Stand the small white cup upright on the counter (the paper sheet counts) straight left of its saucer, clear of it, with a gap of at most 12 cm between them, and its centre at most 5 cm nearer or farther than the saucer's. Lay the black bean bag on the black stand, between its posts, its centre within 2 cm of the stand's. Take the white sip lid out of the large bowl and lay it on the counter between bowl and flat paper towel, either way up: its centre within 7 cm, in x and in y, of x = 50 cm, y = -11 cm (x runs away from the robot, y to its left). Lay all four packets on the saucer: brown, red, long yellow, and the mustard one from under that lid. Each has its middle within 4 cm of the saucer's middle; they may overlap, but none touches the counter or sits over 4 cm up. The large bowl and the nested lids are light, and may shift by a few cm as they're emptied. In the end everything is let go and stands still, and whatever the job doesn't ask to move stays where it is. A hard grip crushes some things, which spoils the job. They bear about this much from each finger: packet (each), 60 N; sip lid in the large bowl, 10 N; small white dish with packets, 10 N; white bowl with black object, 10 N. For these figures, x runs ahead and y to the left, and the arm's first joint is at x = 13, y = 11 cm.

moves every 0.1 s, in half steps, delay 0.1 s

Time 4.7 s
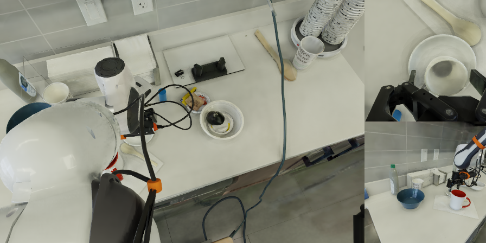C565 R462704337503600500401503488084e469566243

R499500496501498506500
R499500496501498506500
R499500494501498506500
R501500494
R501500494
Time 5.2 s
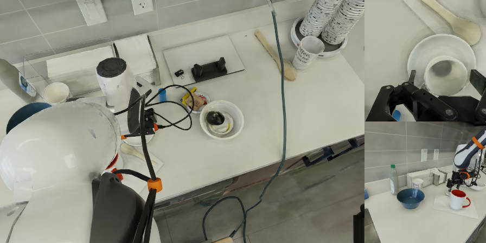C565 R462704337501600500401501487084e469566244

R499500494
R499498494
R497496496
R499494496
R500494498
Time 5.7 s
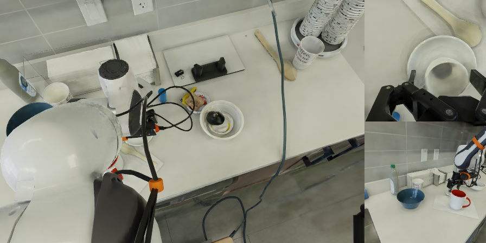C565 R461704336500600500401500487084e469566243

R500494498
R500496498
hold
hold
hold
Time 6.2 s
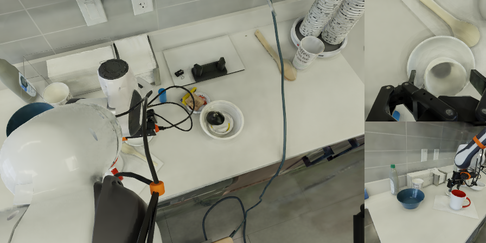C565 R461704336500600501401500487084e469566243

hold
R500502500498500500460
R500502500498500500460
R500502500498500500460
R500502500498500500460
R500502500498500500460
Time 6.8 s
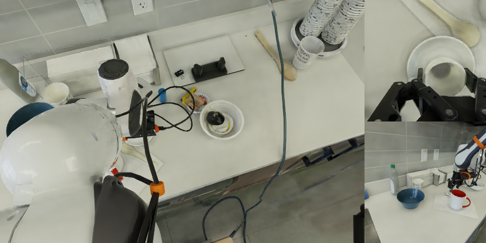C565 R461704336500600501401500487064e469566243

R500502500498500498460
R500502500498498498460
hold
hold
hold
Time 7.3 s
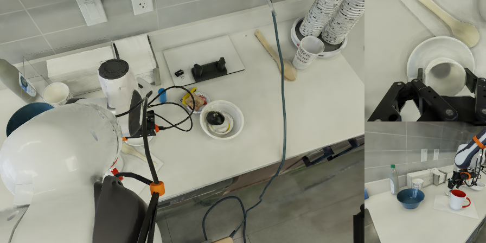C565 R461704336500600500401500487064e469566243

hold
R503480504
R503460504
R478438500
R454420495
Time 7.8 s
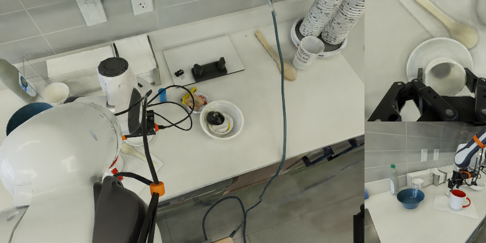C565 R461702336500600498401500485064e469565242

R417432484
R389450473504504499490
R373472468504504499490
R371488464504506497490
R396518469504506497490
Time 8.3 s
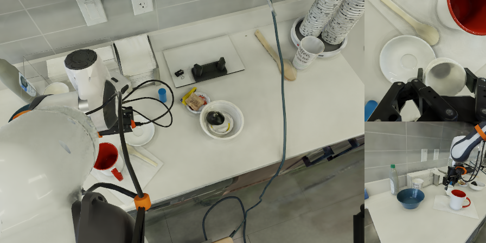C565 R438694331499600498401499484064e467564238

R418544475504506497490
R457560488504506497490
R482568501506506499490
R498554509506506499490
R500538510506506501490
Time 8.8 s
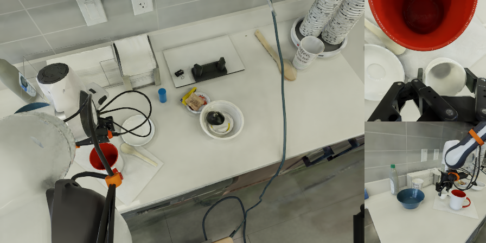C565 R430703327501600497401500484064e463565240

R498518509506506501490
R498504509506506501490
R498502509506506501490
R498502509506506501490
R498502509506506501490
R498502509506506501490
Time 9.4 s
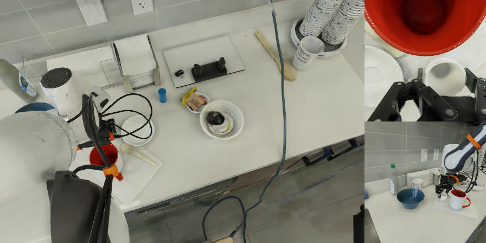C565 R430705328501600498401500485064e462566241

R498502509506504501490
R499504504
hold
hold
R502502498500500500520
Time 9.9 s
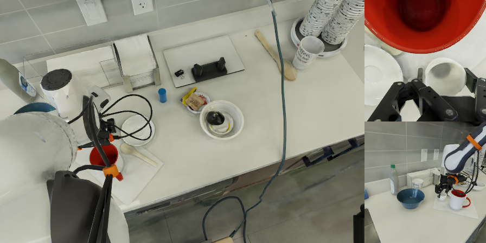C565 R430705329500600500401500487064e461566241

R502500498500500500520
R502500498500500500520
R502500500500500500514
R500498500500500500505
hold
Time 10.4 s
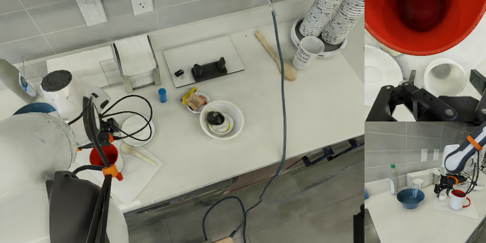C565 R430705329500600500401500487084e462566240

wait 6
R500466500500492500500
R500432500502484502500
R510384500503472504500
R520346498503464504500
R570356503505458505500
R616382508505456505500
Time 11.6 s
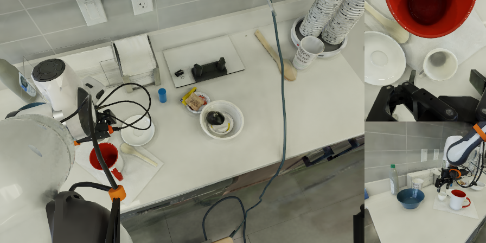C565 R431688331498600504404499473084e467562234

R657432510505454505500
R673472509503454504500
R673494507501454506500
R663502509502454508500
R658500514504454509500
